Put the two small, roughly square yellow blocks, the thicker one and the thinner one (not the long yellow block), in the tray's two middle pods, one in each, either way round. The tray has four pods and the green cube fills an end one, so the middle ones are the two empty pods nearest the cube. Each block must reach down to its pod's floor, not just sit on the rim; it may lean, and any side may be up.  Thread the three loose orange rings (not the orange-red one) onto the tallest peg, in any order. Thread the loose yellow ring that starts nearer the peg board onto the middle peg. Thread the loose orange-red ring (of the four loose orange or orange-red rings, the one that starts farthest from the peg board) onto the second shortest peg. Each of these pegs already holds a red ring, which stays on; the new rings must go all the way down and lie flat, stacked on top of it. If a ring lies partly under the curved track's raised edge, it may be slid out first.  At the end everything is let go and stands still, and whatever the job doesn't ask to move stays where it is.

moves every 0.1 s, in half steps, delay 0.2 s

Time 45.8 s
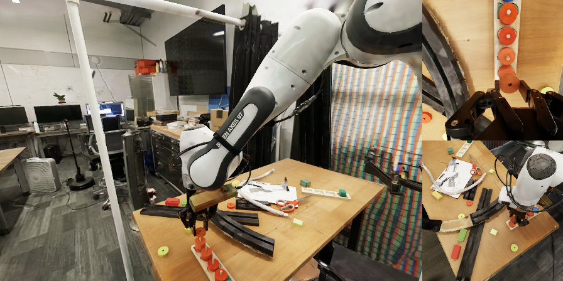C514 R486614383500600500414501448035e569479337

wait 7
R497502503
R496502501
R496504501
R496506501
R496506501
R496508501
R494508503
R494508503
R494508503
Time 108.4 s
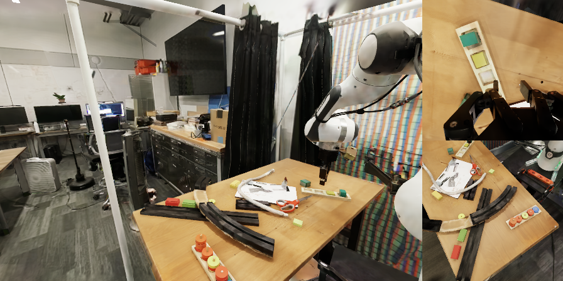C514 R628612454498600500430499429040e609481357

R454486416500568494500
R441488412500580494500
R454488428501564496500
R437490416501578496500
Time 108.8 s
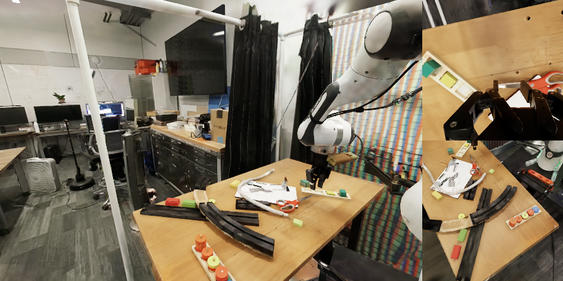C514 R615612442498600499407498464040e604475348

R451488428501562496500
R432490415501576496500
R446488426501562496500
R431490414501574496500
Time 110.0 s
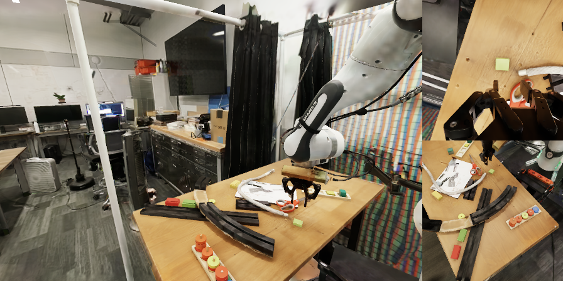C514 R583615416499600500415499553040e599470333

R503518483500506497500
R501510484500506497500
R501506484500506497500
R501504484
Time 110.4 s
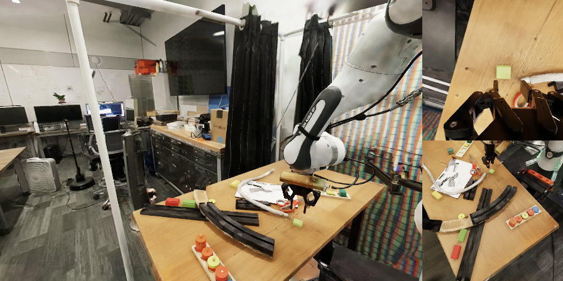C514 R582619414499600500417499555040e598470335

R501504484
R503504486
R501502487
R501498493
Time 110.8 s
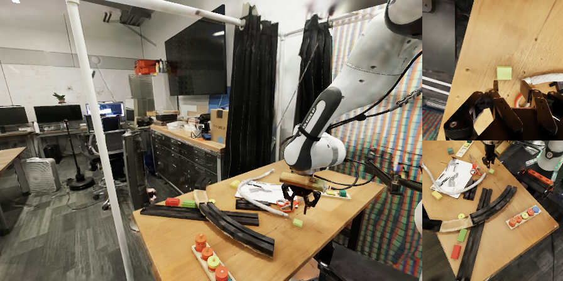C514 R582620414500600500418500557040e598470335

R503496497
R503494500
R503494500
R500494500
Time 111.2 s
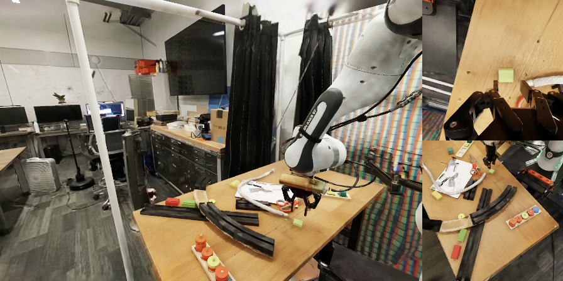C514 R582621412500600500418501558040e598470335

R499496499
hold
hold
hold
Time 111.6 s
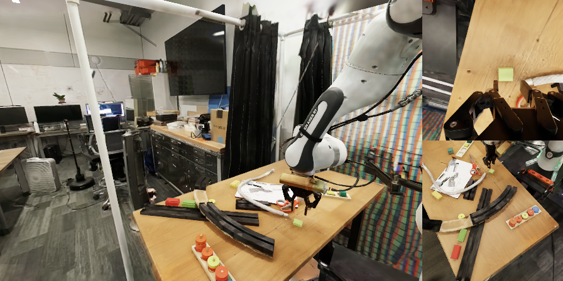C514 R582620413500600500418500558040e598470335

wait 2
R501524499500500500509
R500546497500498500509
R500560500500498500507
R500570503
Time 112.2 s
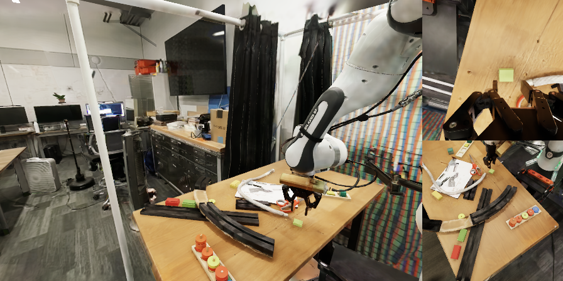C514 R582620412500600500418500558045e598470335

R500562506
R497554508
R496538510
R494524511
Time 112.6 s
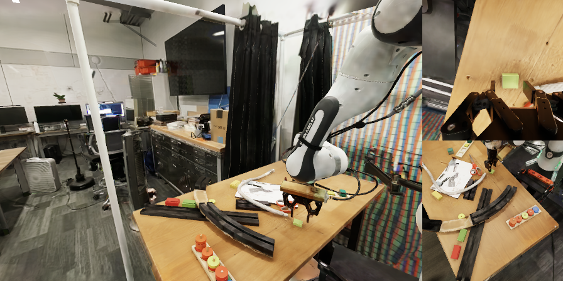C514 R583627411501600501418500557049e596472340

R494516514
R494512514
R494512514
R494512514
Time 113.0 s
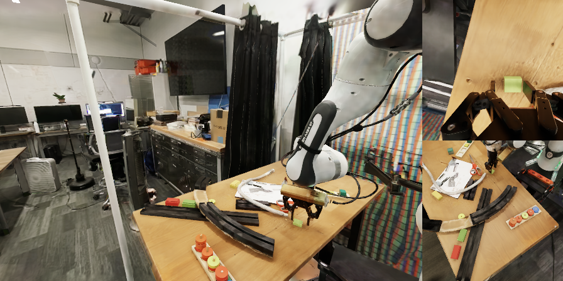C514 R583630410501600500418501557049e595473343

R493512513
R496510510
R497508506
R500504503
hold
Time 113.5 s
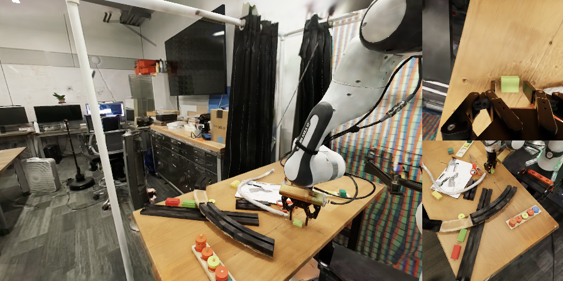C514 R582631412500600500418500557049e595474345

hold
R501496499
R501496499
R501496499
R501496499
R501496499
R501496499
R501496499
R501496499500500500460
R501496499500500500460
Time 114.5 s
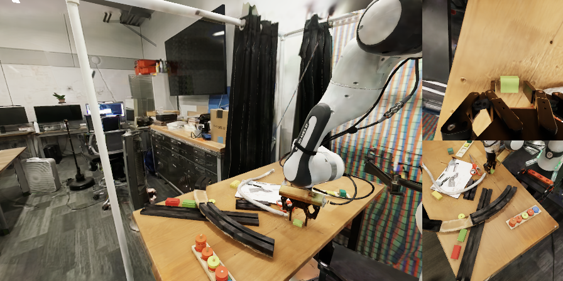C514 R582632412500600500418500557049e594475346

R500496497500500500460
R500498497500500500463
R500498497500500500469
R501500496500500500469
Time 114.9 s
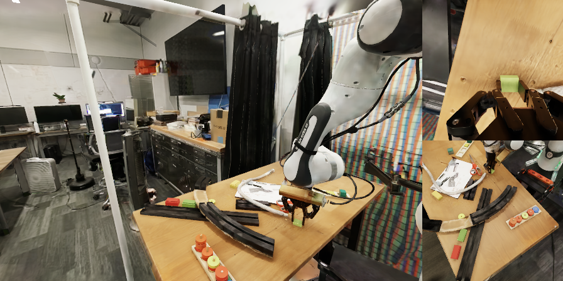C514 R582631413500600500418500557031e594475345

R501500496500500500469
R501500496
R501500496
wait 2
R500472500
R500446500
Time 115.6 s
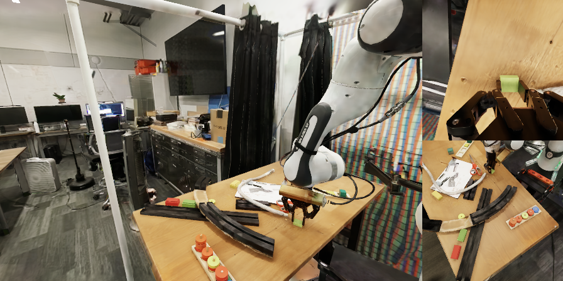C514 R582631412500600500418500557031e595474345

R508410506
R518382510
R548392537496498499490
R575412564497494497490
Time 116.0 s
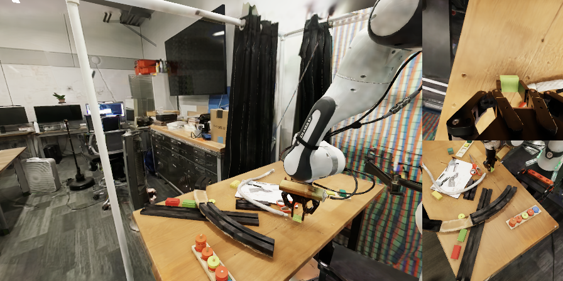C514 R582625413499600501418499557031e596472340

R602448594497490497490
R616480613496486496490
R620502626493482496490
R617516635492482497490
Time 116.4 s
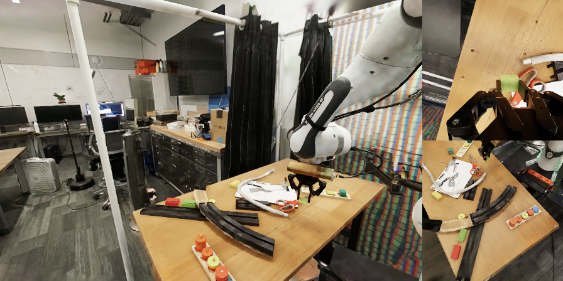C514 R592610422499600503416497555031e601469332

R616524642492480497490
R616528645492480497490
R614528646492482497490
R616526647492482497490
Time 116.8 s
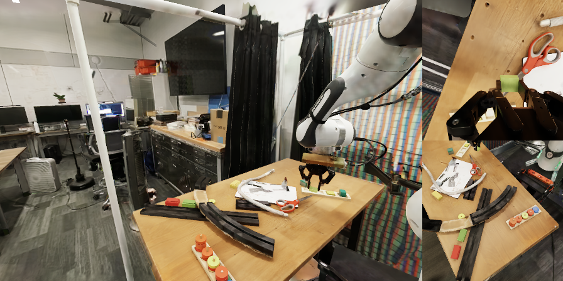C514 R611608439499600504412497547031e603473342

R604540636492486497490
R594556626493488499490
R563584595492492500490
R539602571492494500490
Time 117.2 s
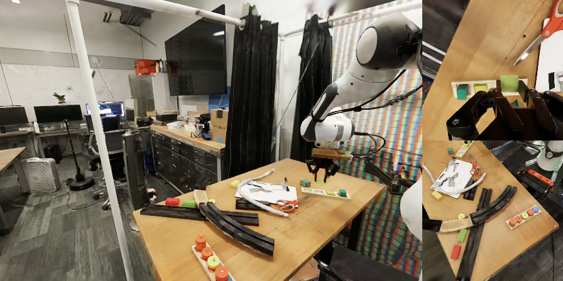C514 R628609457500600503408499539031e606480356

R515596547492496500490
R503580534
R497552528
R499532527
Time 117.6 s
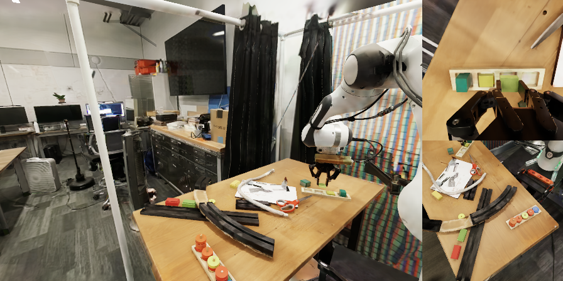C514 R635620464500600501407500537031e608489367

R500520523
R501516521
R501516518
R500518517
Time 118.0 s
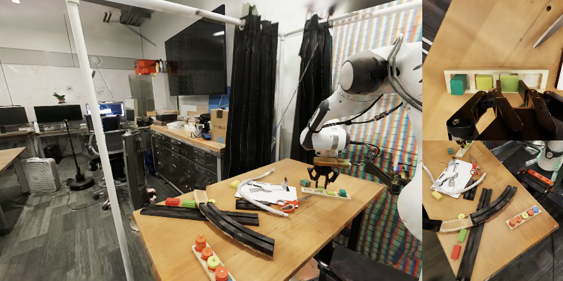C514 R635623465500600500407500536031e608492370

R500518514
R500514511
R500508508
R501502504
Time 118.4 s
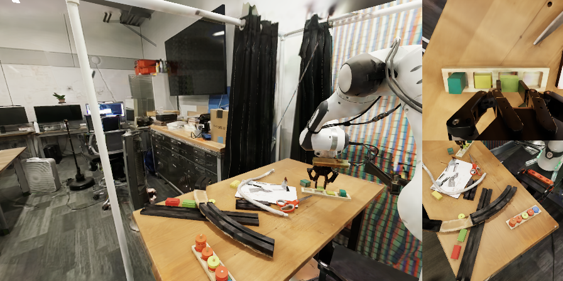C514 R635625467500600500407500536031e608493371

hold
R500496497
R499496496
R499496496
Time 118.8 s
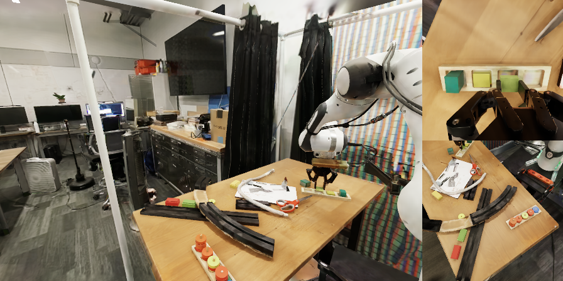C514 R635626468500600500407500536031e608494372

R499496496
R499496496
R499496496
R499496496
R499496496
R500500494
R500502494
R500506494
R500508494
R501512496
R501514496
R501516496
R501520496
R501520496
R501522496
R501518499
R501516499
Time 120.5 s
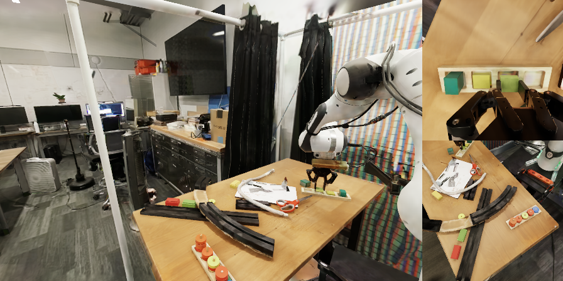C514 R635627468500600499407500536031e608495373

R501512501
R501512501
R501512501
R501512501
R501510501
R501508504
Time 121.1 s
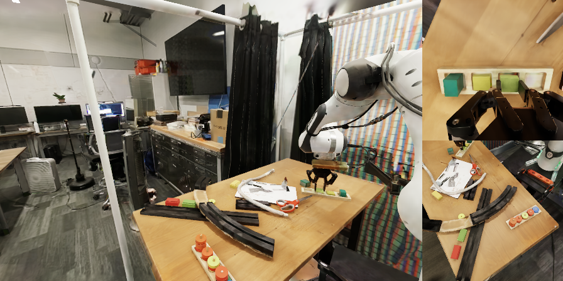C514 R635628467500600499407500536031e608495373

R501504504
R501502504
hold
hold
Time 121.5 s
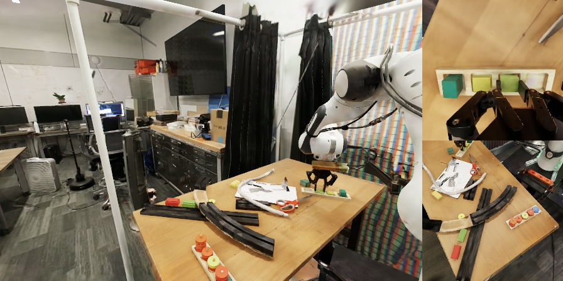C514 R635629467500600499407500536031e608496374

hold
hold
hold
R499498499500500500514
R499498499500500500513
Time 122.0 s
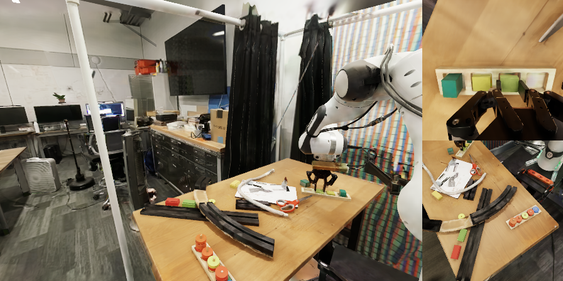C514 R635629468500600500407500536031e608496374

R499468499500500500513
R500436500500500500507
R500396497
R499366493
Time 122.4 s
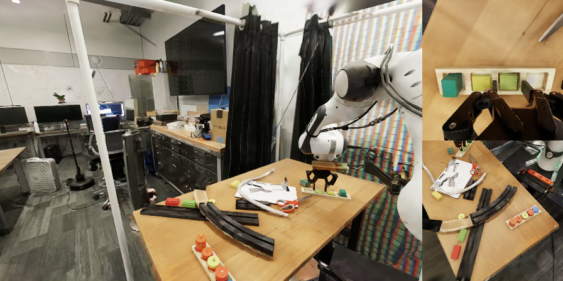C514 R635628468500600500407500536044e608495373

R500374486
R503394480
R504436479494500497500
R504468479493500496500
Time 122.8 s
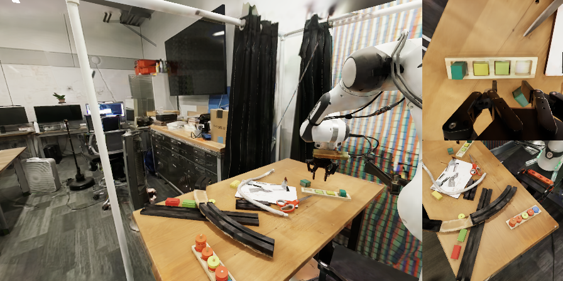C514 R635613470498600503407497536044e608489368

R503490477492500494500
R503496477492500494500
R503496477492500494500
R504494479493500496500
